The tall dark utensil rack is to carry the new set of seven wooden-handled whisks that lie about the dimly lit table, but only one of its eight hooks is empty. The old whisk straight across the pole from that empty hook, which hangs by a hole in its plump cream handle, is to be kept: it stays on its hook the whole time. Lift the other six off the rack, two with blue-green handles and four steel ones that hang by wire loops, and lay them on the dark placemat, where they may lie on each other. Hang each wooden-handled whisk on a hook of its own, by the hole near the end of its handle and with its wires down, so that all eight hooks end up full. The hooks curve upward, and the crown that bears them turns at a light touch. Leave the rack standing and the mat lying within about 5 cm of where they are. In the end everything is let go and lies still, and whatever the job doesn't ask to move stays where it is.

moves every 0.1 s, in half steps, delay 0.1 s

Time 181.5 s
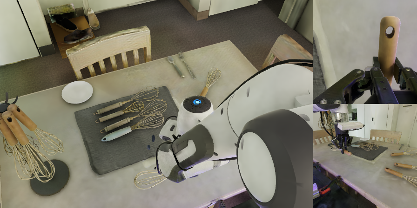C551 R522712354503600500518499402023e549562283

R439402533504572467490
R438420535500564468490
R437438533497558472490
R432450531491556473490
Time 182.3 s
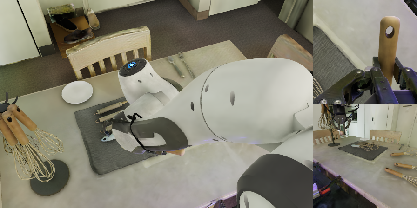C551 R505689361526596493458505409023e543562281

R405468525479554480490
R403468525477554480490
R401466524475554481490
R398466523475554481490
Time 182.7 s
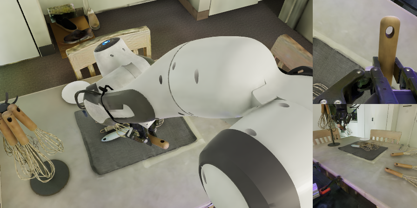C551 R495682364531593480435505424023e535564290

R396466523474554483490
R394466522472554484490
R394464522470552487490
R394464522469552489490
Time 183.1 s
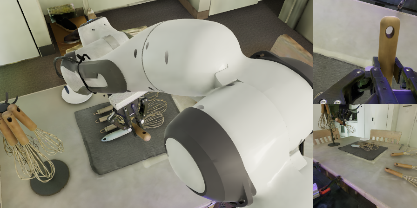C551 R484675367530589464417506444023e526568300

R394464522468552492490
R397464525468552492490
R397462527467552494490
R397462527467552496490
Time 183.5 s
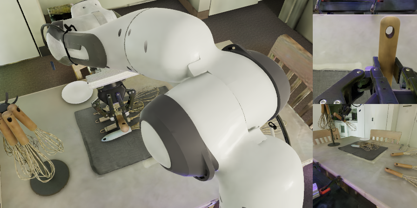C551 R472667370522583449405506469023e519574310

R395460528468552498490
R395460528466550499490
R397458527466550500490
R397458527467548502490
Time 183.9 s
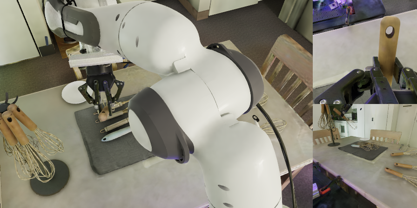C551 R460660373507576436400506496023e515582319

R399458527468548504490
R401456526466548507490
R400454522468548511490
R401454520468548511490
